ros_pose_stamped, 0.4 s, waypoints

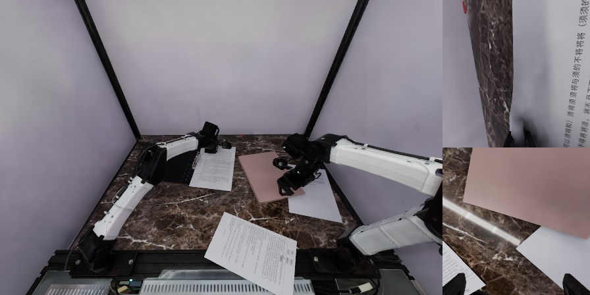R 220 -265 132, 13 8 -99, 52 -86 -1, 85. L 584 40 48, 68 -27 -69, -69 10 -72, 8. Camera -165 3 675, 76 0 -65, 0 -100 -1
right_pose: {position: {x: 0.2199, y: -0.2646, z: 0.1316}, orientation: {x: -0.961, y: -0.267, z: -0.073, w: 0.023}}
right_gripper: {position: 0.0854}
left_pose: {position: {x: 0.5838, y: 0.0399, z: 0.0477}, orientation: {x: -0.576, y: 0.715, z: -0.344, w: 0.195}}
left_gripper: {position: 0.0082}

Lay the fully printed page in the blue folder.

right_gripper: {position: 0.0849}
left_pose: {position: {x: 0.5935, y: 0.0394, z: 0.0331}, orientation: {x: -0.564, y: 0.719, z: -0.353, w: 0.202}}
left_gripper: {position: 0.0000}
